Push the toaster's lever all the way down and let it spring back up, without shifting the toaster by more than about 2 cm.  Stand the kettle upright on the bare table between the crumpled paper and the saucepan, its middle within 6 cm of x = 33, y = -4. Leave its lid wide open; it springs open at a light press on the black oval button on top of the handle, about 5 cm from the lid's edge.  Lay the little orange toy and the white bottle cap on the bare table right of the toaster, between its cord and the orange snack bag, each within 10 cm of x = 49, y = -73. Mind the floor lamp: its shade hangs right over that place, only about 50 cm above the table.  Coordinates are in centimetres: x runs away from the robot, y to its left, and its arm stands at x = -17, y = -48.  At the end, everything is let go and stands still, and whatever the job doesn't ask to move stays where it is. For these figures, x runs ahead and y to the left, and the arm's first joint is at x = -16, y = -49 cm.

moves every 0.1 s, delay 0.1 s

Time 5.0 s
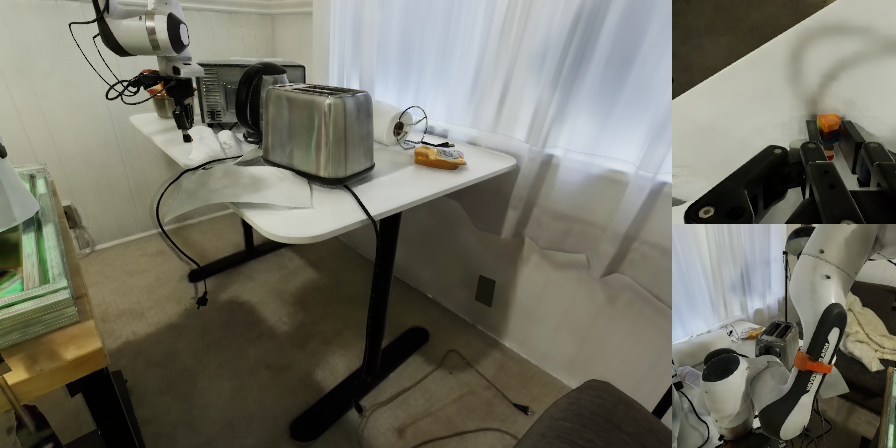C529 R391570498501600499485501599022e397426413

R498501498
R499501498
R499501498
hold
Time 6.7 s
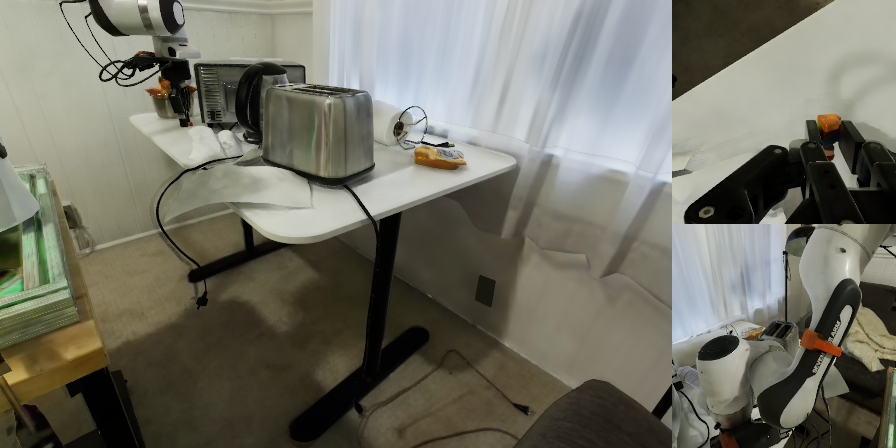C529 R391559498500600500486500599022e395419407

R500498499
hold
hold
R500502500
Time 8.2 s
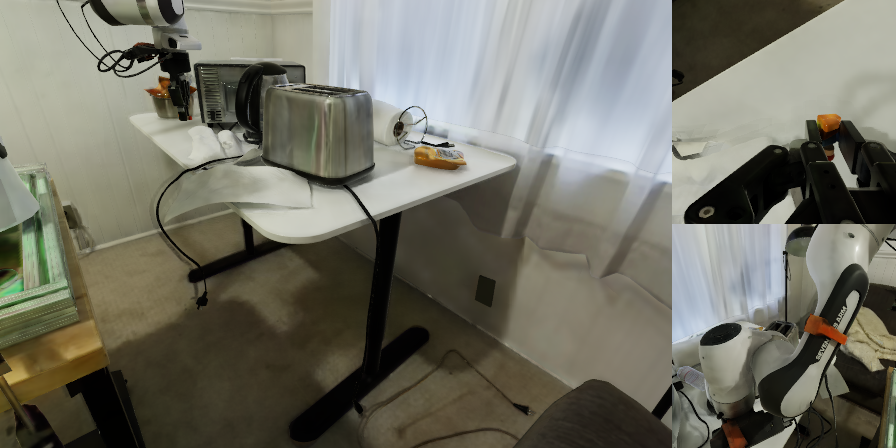C529 R394551494498600500483500598021e394413399

R541446422500494498490
R547456415500493498490
R549464413500492497490
R550472413500492497490
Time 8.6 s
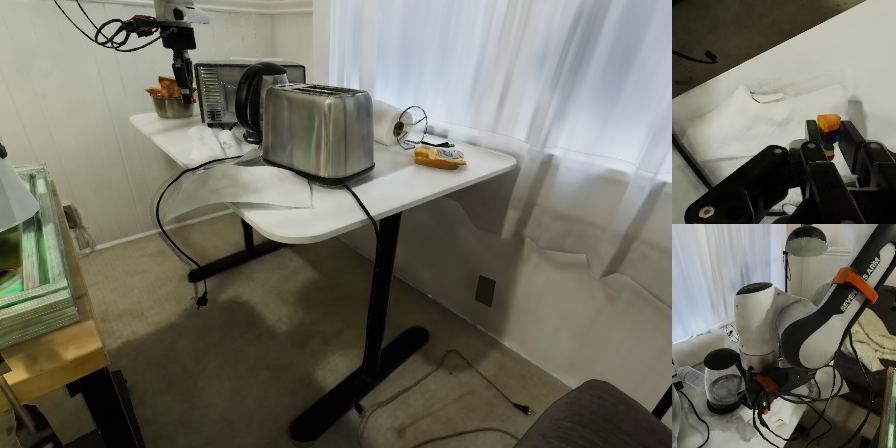C529 R408537473498600500476499597021e389402381

R550476415500492497490
R551480417500493498490
R552483419500493498490
R554486422500493498490
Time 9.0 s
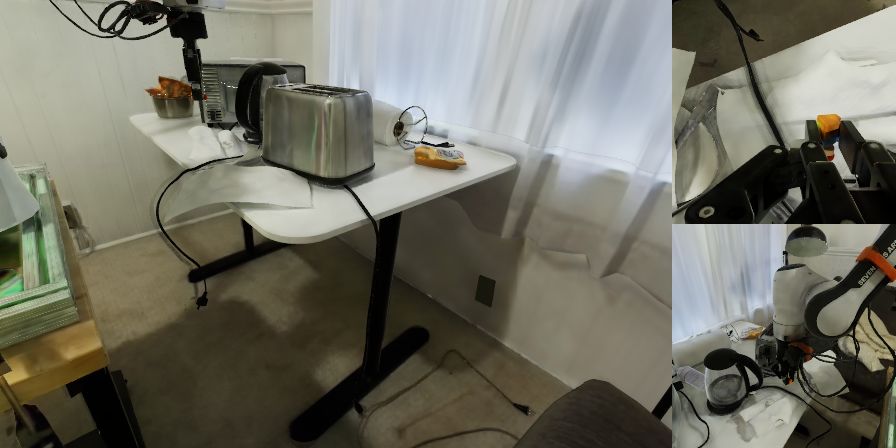C529 R424533449499600499469500595021e382397366

R554490424501493499490
R555494427501493499490
R556497429501493499490
R559502432501493499490
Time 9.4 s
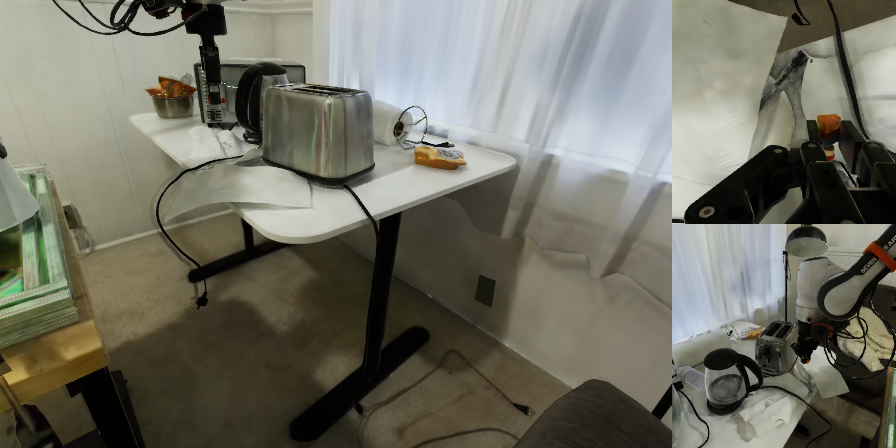C529 R440532429499600500464500593021e379395358

R562506434500492498490
R565512437500492498490
R568518440500492497490
R572526444500492497490
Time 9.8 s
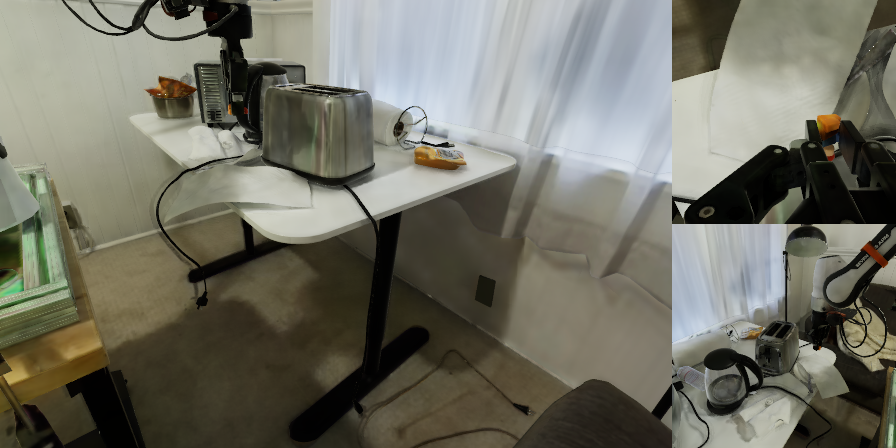C529 R458533406498600501457498590021e383396355

R576532447499492497490
R582536453498492498490
R587540458498492498490
R594541471498491498490
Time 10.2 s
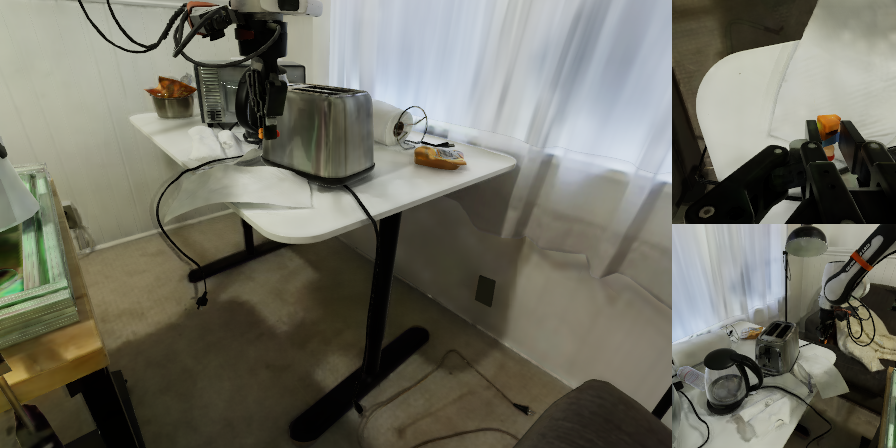C529 R477541389499600501451498587021e396398359

R599542482498491498490
R602540502498491499490
R603539519499491499490
R596534539499491500490
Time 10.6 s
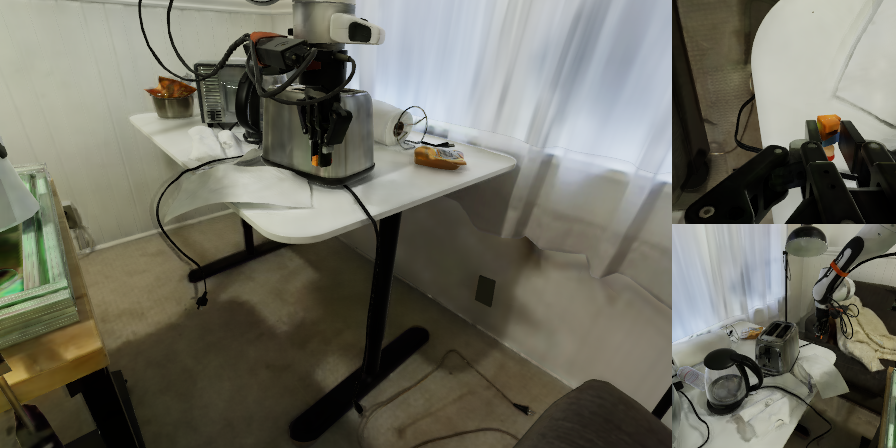C529 R499548385500600501445499583021e413405366

R589530554499492500490
R584525564499492500490
R581522568499493500490
R574522563499494501490
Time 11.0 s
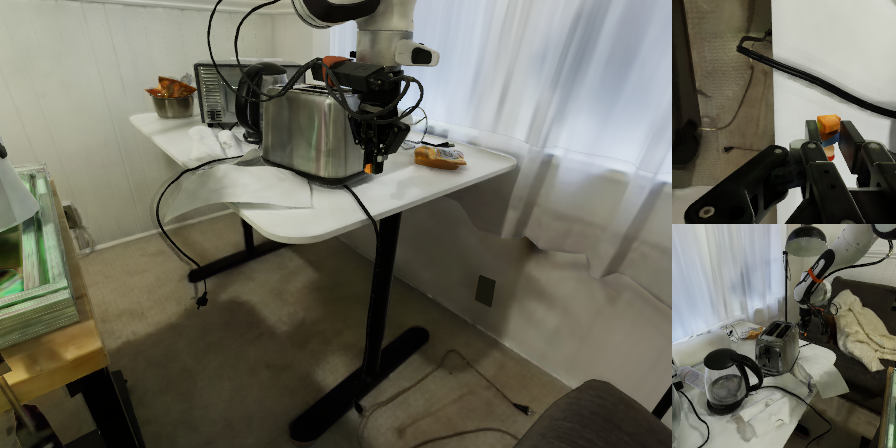C529 R524555402500600502437499577021e431421375

R567523558498495500490
R556530548498497500490
R546535541
R534536530
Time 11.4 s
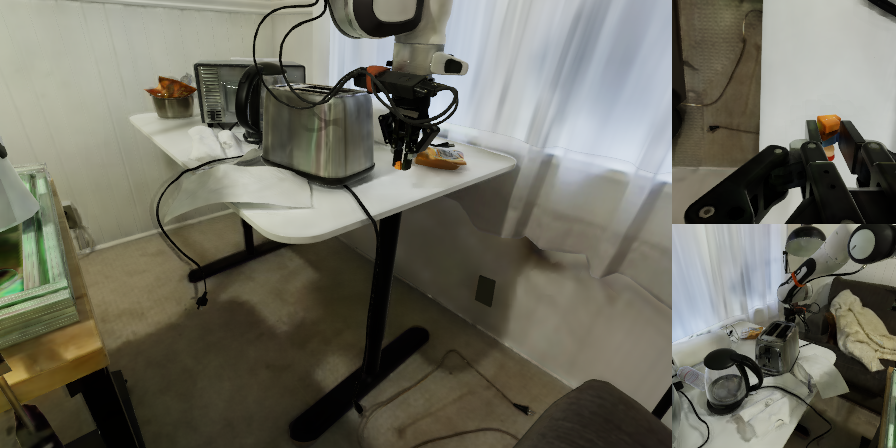C529 R537559416499600503433498574021e439434381

R526534522497501499490
R519529514497501499490
R514524508497502499490
R510516505497502499490
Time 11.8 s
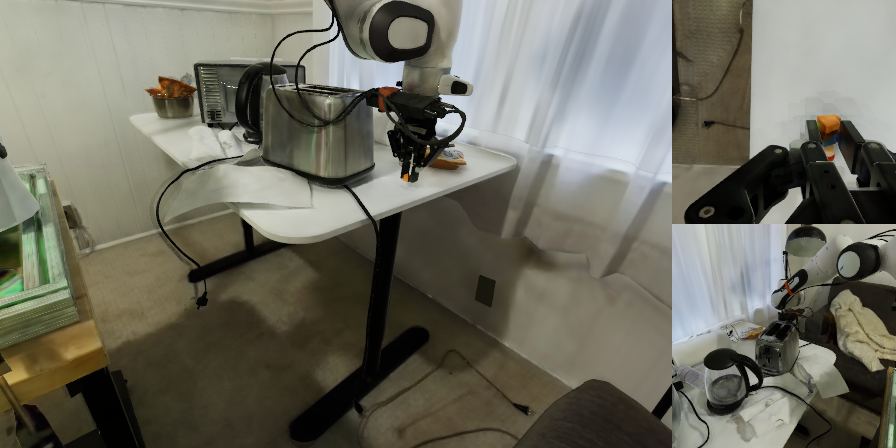C529 R543568422499600502432498573021e445445384

R508510504497502499490
R507504503
R506501503
R505501502498501499526
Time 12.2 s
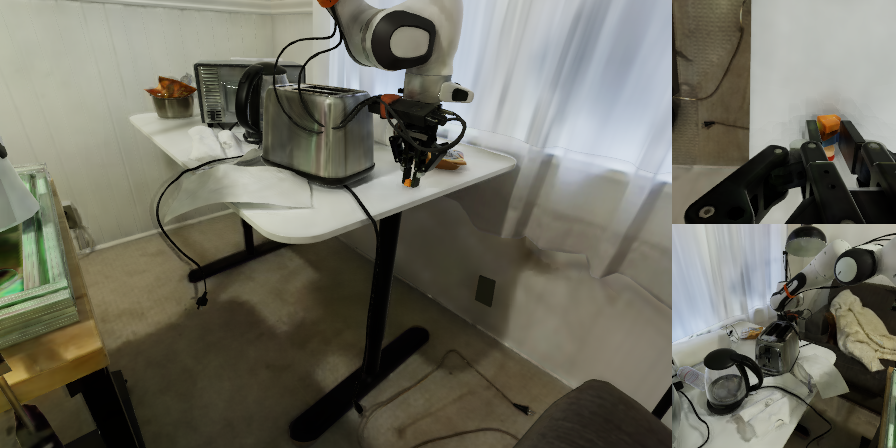C529 R544570423499600502433498574021e446448385

R504502501497501499526
R503503501497501500525
R503503501497501500516
R503503501497501499506
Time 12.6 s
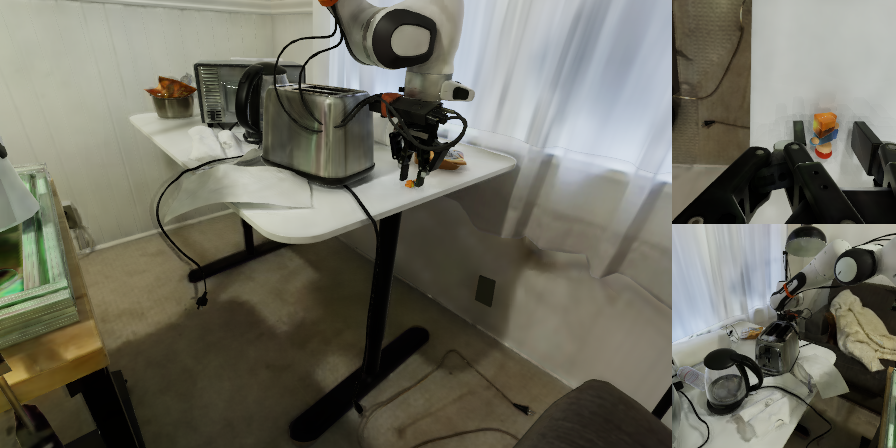C529 R544569423499600502433498574047e446449385

R504504501
R503504500
R503503499
R502501498
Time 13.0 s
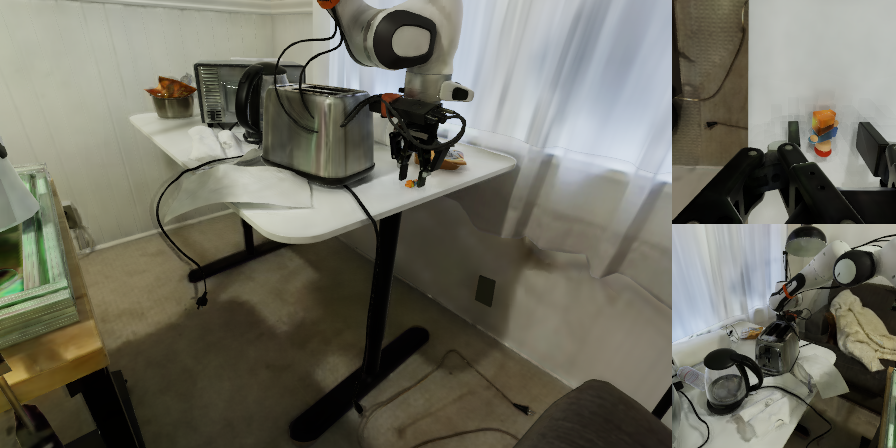C529 R545570423500600501433499574047e446450385

R501500498
R501499498
hold
hold
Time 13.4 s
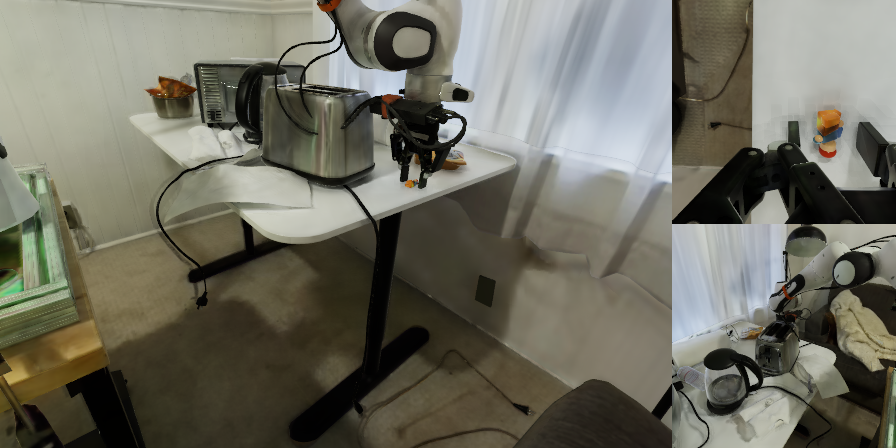C529 R545570423500600499433501574047e446450386

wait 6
R497484498
R495469496
R482464478501499500505
R469463460501497501505
R452475439501495501509
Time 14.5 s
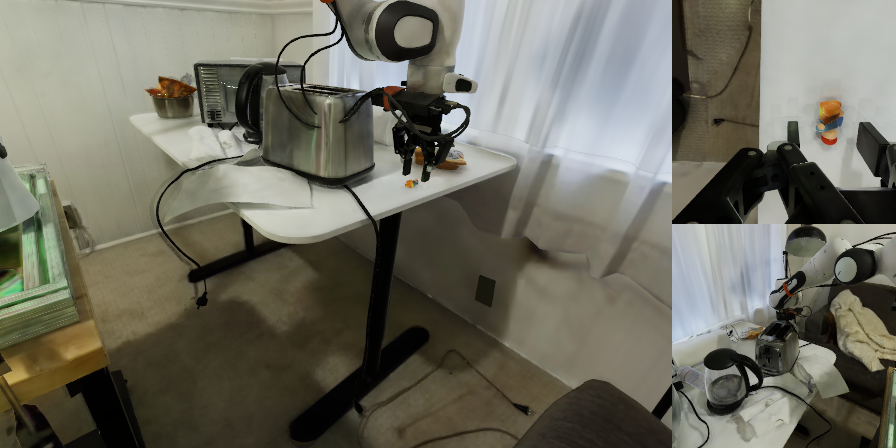C529 R546565421501600499433501575049e444446385

R442487426502494500505
R432493423503493499511
R424494425503492499507
R414482444504491498510
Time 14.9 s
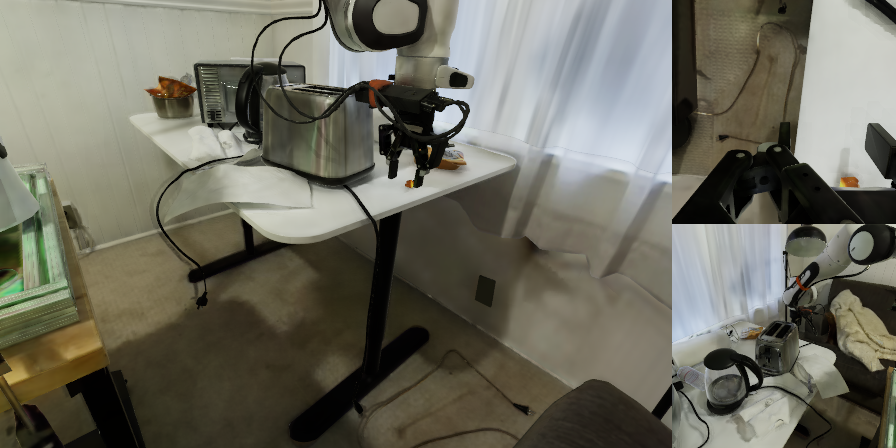C529 R532563398499600499430500571064e437429376

R407469462504491497505
R404454490505490497500
R404444509505490497500
R409438525505490496500
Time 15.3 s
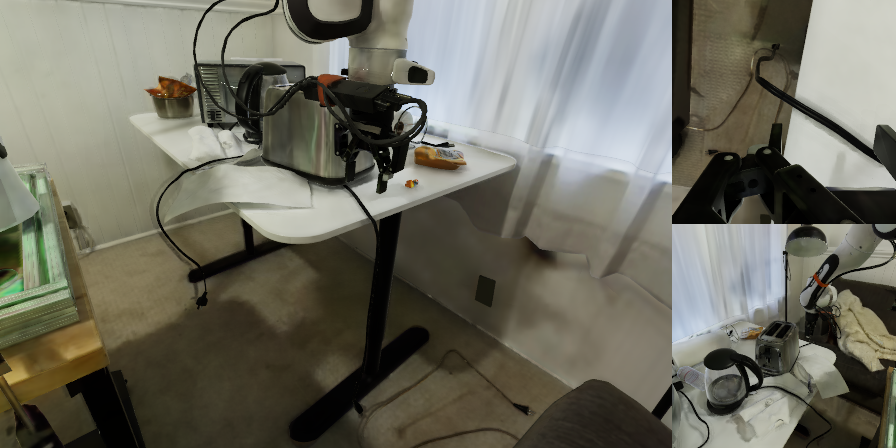C529 R509557390498600501424498565069e424414369

R415437533504491495500
R421439539503492495500
R424441542502493496500
R428444545502494497500
